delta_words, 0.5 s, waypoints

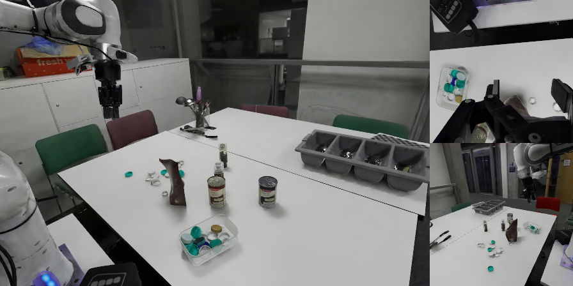R -345 213 705, -5 96 -27, -70 15 69, 65. Camera 636, -2 42 91, 100 6 0

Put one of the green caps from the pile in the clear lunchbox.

R left 65 down 152 away 137 tipaway 6 tipright 1 close 9
